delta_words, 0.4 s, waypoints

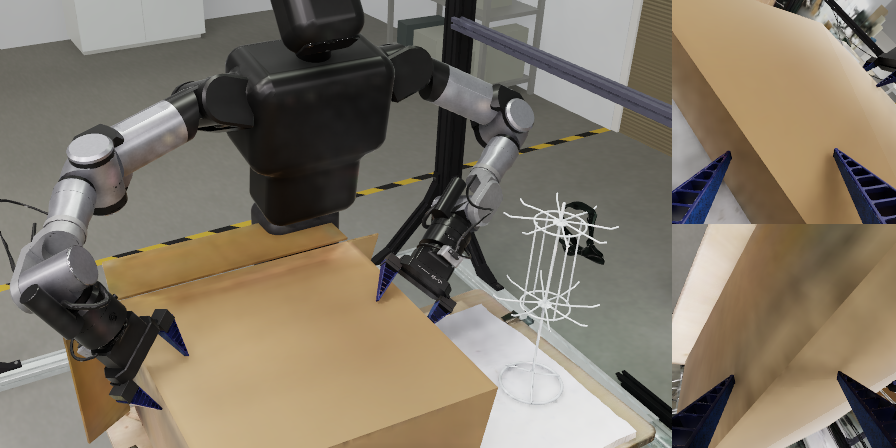R -284 933 1077, 45 87 21, 32 -37 87, 103. L 128 958 1298, -49 35 -80, -79 -57 24, 103. Camera 1223, 0 50 86, 100 0 0

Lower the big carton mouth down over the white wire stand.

R right 6 up 1 away 3 tipaway 0 L left 10 near 5
